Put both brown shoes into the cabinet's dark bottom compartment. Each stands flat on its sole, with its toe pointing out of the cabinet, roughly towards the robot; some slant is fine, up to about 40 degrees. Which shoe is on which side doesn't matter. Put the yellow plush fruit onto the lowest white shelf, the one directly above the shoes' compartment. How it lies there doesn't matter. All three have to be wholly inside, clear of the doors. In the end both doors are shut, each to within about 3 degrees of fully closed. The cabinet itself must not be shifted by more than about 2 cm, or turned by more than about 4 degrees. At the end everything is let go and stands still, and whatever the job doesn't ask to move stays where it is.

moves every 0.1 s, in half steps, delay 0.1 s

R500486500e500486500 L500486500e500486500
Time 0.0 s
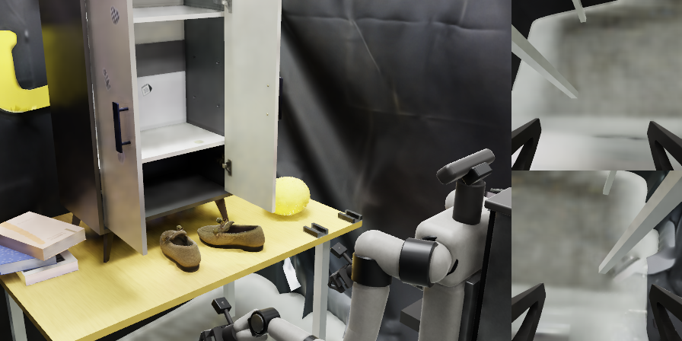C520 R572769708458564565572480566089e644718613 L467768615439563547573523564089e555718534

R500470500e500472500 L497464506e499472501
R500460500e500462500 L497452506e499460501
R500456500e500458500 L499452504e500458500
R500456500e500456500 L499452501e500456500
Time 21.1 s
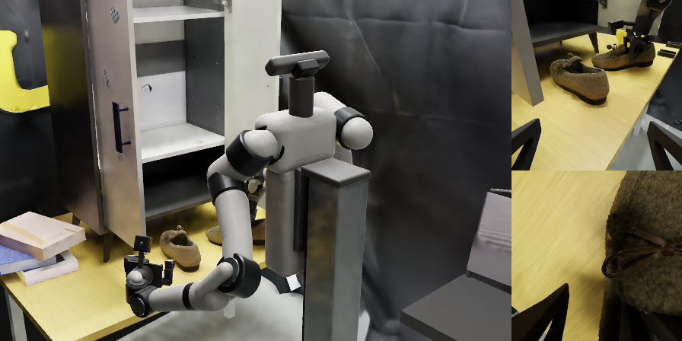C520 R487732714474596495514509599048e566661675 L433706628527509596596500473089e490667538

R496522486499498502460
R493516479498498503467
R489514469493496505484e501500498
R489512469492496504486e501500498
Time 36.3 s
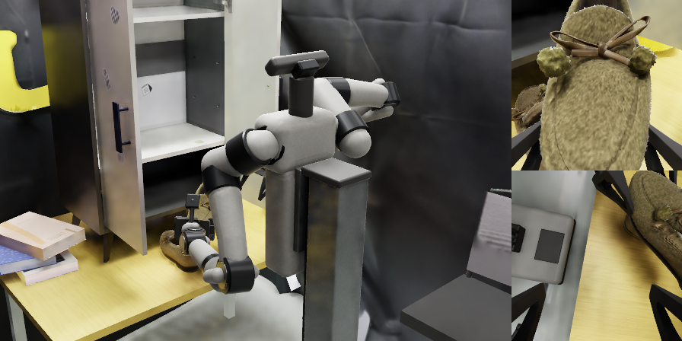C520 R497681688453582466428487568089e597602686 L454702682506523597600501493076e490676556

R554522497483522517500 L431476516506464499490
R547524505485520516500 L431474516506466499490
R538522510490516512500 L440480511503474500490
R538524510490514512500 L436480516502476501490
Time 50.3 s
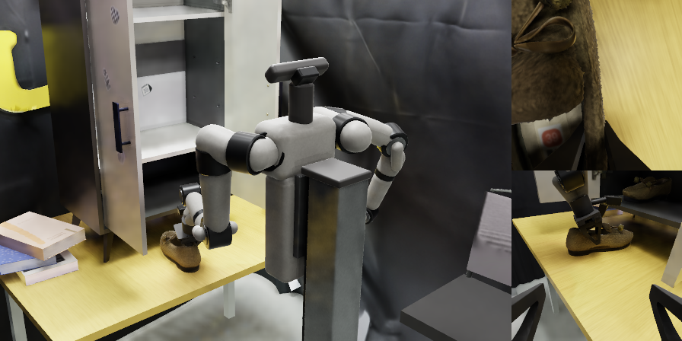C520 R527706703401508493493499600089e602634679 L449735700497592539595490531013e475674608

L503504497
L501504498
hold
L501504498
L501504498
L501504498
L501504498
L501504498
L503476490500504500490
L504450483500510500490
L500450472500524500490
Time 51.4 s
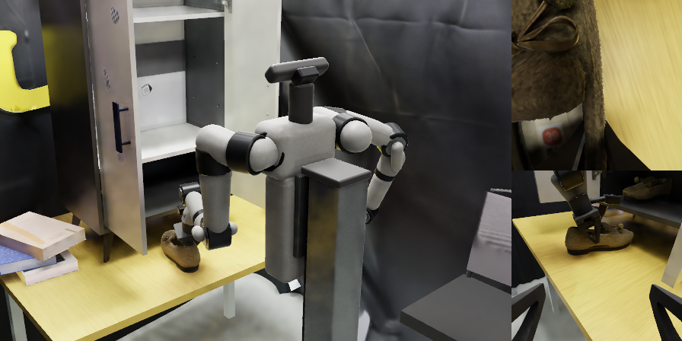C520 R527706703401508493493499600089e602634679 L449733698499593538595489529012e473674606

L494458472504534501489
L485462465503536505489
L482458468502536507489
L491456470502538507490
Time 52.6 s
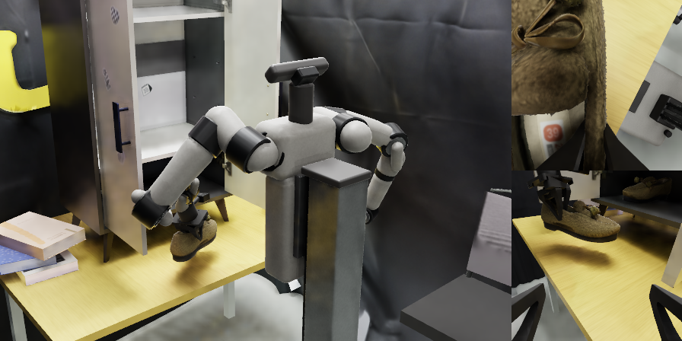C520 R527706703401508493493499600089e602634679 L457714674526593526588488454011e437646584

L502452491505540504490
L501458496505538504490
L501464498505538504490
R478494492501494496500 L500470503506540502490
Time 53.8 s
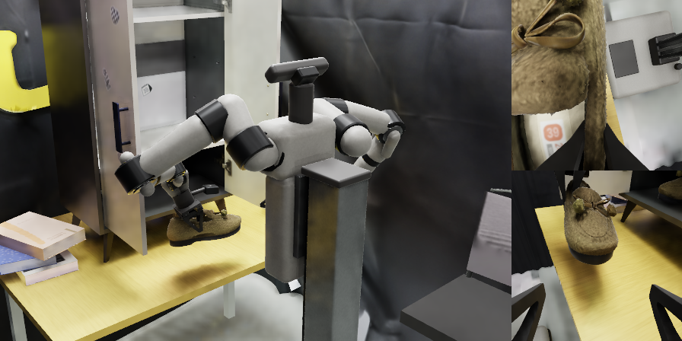C520 R507699697405522475475499597089e600625683 L459704668539592504539488409011e430625583

R475492490501492496500 L499486507504512501490
R479494488501492496500 L502486507504512501490
R480498487501492496500 L501488508503510502490
R480496487500494497500 L501486508503510502490
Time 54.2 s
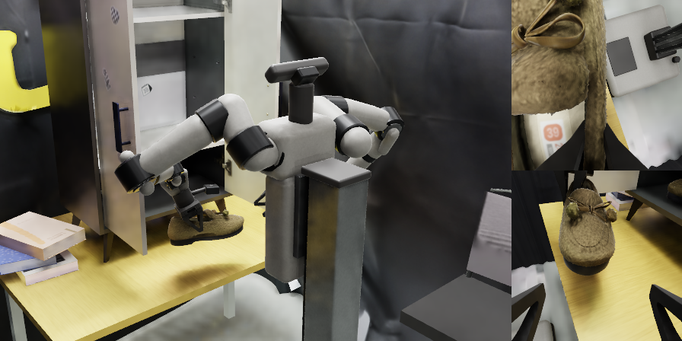C520 R502697696408526471470499595089e599623684 L459703668539592501532488406011e430624583

R482498491500494497500 L503486510504510501490
R483498489500494497500 L505486509503508500490
R482496491500494497500 L504488508503508500490
R483496489500494497500 L504486511504508501490
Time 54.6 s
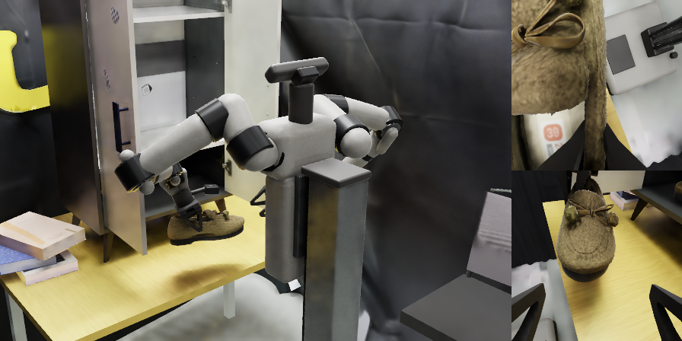C520 R500697695409528469468500595089e598622684 L459703667540591499527487405011e430624584

R489500491 L503486512506506502490
R495502493 L503488512505504504490
R498504493 L501488511
R497504495 L501492508
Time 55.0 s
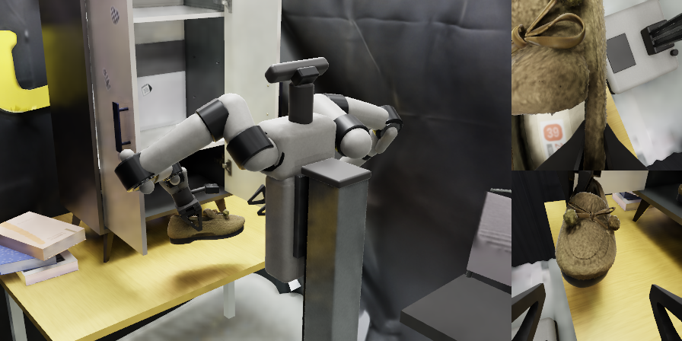C520 R499696694409528468467500594089e598622685 L458702668539592499526488404011e430624584

R497504495 L505496504
R498502496 L503498502
hold
hold
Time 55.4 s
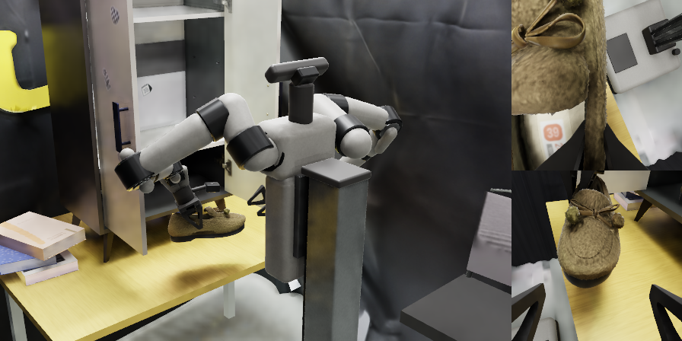C520 R498696694410528467466500594089e598623685 L459701669539592500525489404011e430623584

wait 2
R484512488
R467522474
R452524467
R452522470
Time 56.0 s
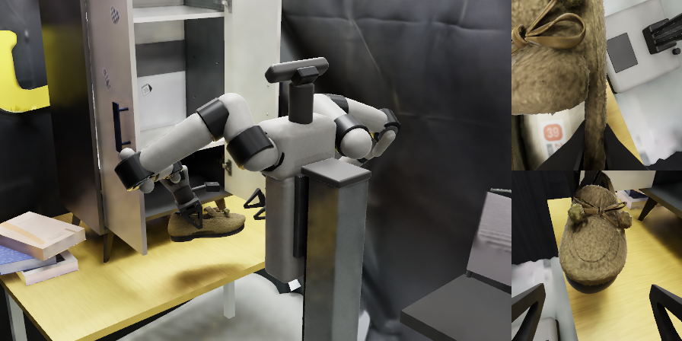C520 R493699690410529466465499594089e596626685 L459701669539592500525489404011e430623584

R468518479
R474514487
R476516491
R475514490
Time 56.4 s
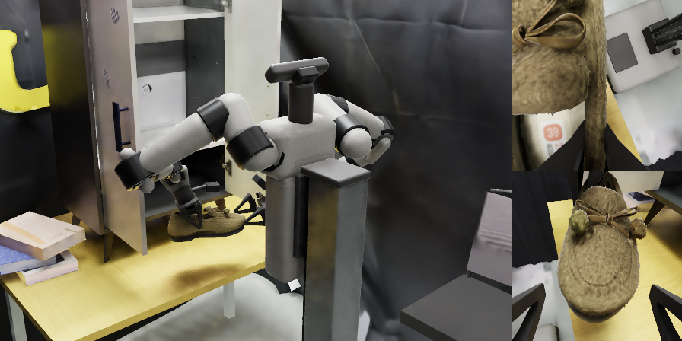C520 R486701686410528466464500593089e594631685 L459701669539592500525489404011e430623584

R484512495
R488512498
R490514503
R489512501
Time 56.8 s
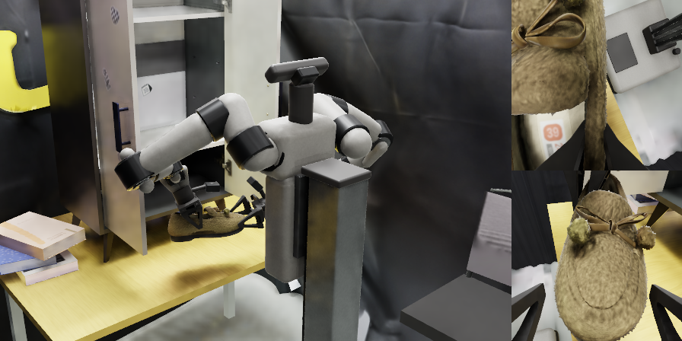C520 R483702684410528465464500593089e592634685 L459701669539592500525489404011e430623584

R490512500
R488512498
R490512500
R496510502500504500460
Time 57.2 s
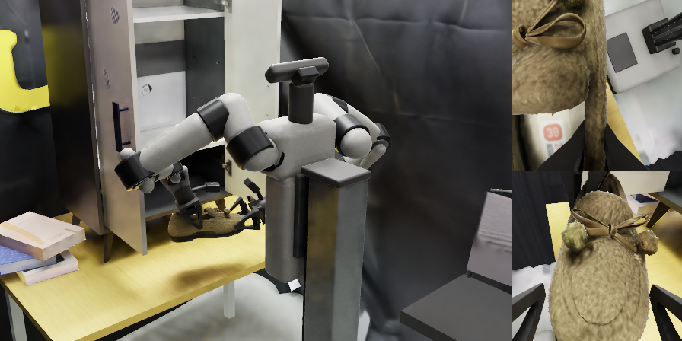C520 R480703683410528466464500593089e591636685 L459701668539592499525489404011e430623584

R500510503500502500460
R502508501500502500460
R502510501500502500460
R503508500500502500460
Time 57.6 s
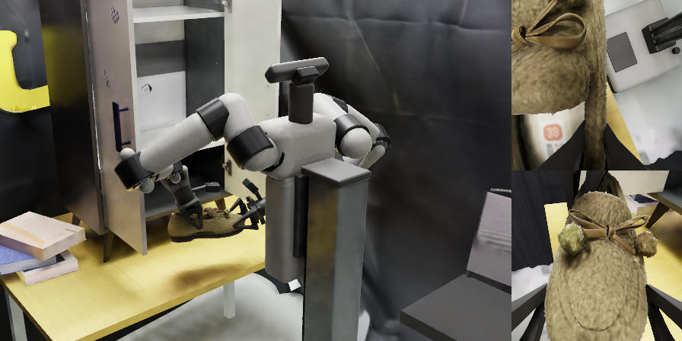C520 R480703683410528466465500594079e590636685 L459701668539592499525489404011e430623584

R503508500498502499460
R503508502
R503506502
R503506502
R503506502
R503506502
R503506502
R503506502
R502506501
R502504501
R502504501
R502504501
hold
L500500500501500498529
L502500501501500498529
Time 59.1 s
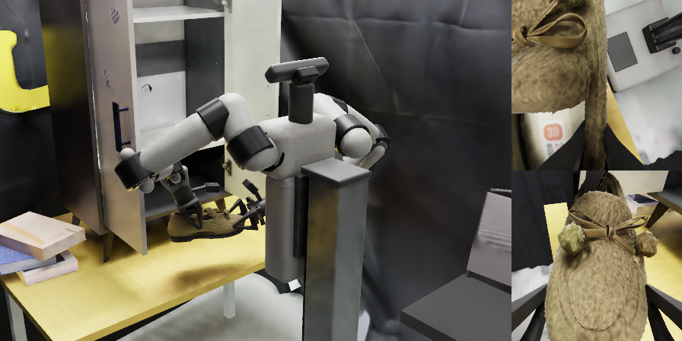C520 R480704684410528467465500594079e590637685 L459701669539592500526489404017e430623584

L500504497500500500522
R490482497502498507490 L499510492
R490480497502498507490 L498508493
R491484498 L499508494
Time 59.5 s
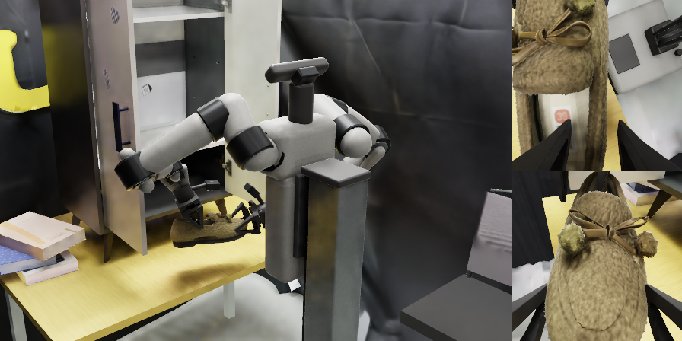C520 R481706683410530467466502594079e591637685 L459700670539592501525490404039e430623584

R494490501 L501506496
R497494500 L490476497
L476448498
L479428494503496500540
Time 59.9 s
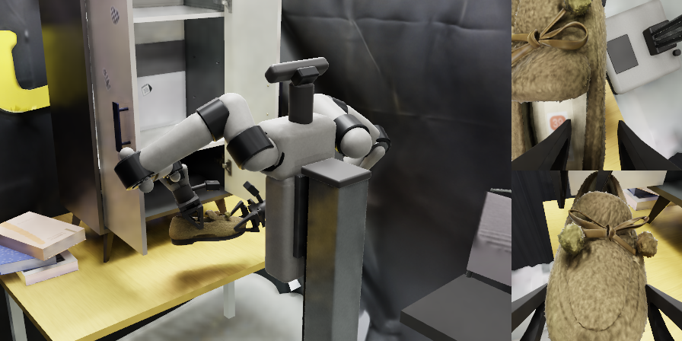C520 R480705683410528467466501594079e591637685 L458697668540592500525489404039e430621582

L489424488507494498540
L498450483505494497535
R491498508502508501490 L514472476511486496516
R482496516502514504490 L539478467516480492507
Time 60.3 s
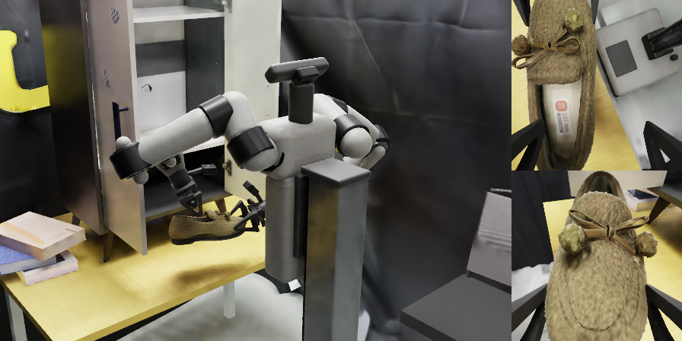C520 R480704684409528469468500595079e590637685 L458685667541591509530496405088e429613575

R482498516502514504490 L546482462515482491500
R471498520503522505490 L533498452513478490500
R461494533505532507490 L527498450518474487500
R454490535504536508490 L507506447519474482500
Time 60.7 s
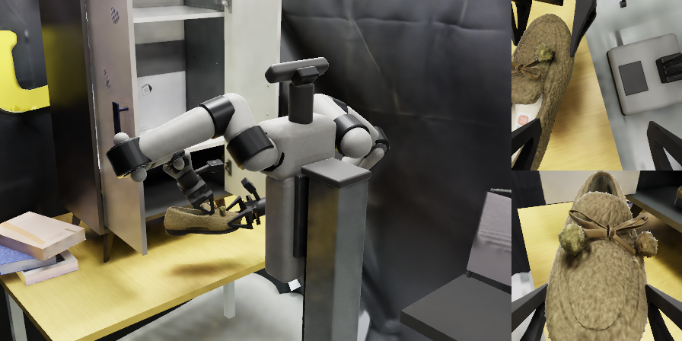C520 R475702691404524486485495599079e589640684 L467681659545585528544506410089e432607564

R454492532505536509490 L486516450518474481500e528450443
R453492534505536509490 L461528453518474481500e528456456
R455492534503536510490 L447526460519474482500
R467488548501536508490 L441522465521474483500
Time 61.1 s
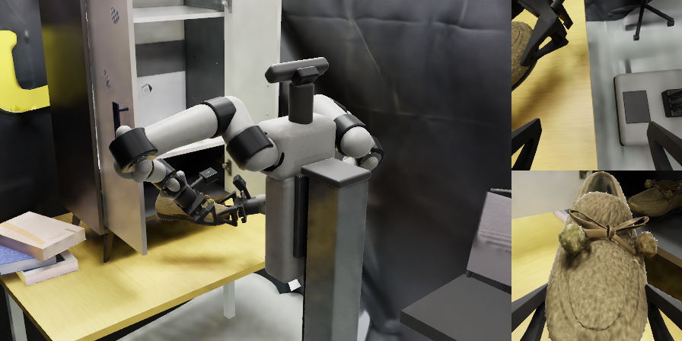C520 R465698698402517513511491599079e585647683 L462683651550571549559513420089e436600553

R481488562498536506490e489546478 L454532455516474480500
R494498543498522503490e500538477 L472524470507484488500
R504500534492516501490 L477518477507488491500
R509500543487518500490 L478514480514486486500
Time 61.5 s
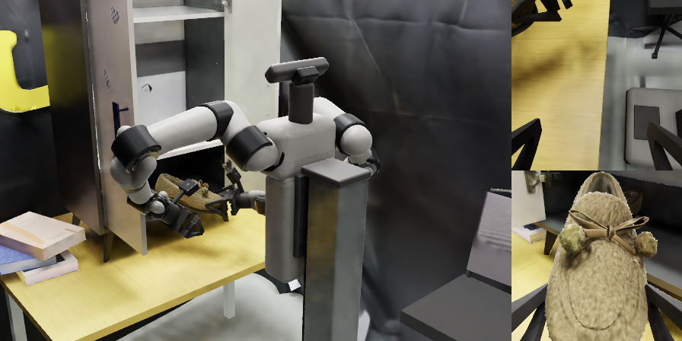C520 R463695708405514529528492596079e583652680 L456687645551560562569514429089e438599550

R513490567489524501490 L467524471511482486500
R499490576493524502490e490532484 L467528468511482486500
R482502570493522499490e475548477 L470522473515482484500
R476510552489520501490 L470526473513484487500
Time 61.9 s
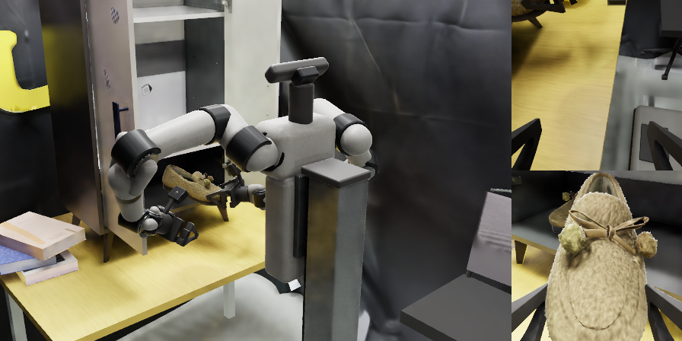C520 R464692723411514544544496590078e582655679 L450690641548550572578514438089e438602550

R464528538490516500490 L472526478514484486500
R460534550494518495490 L468526479517482485500
R461522548498516496490e440548473 L472528480514484486500
R454506548500514500490e432548469 L475530480514486486500
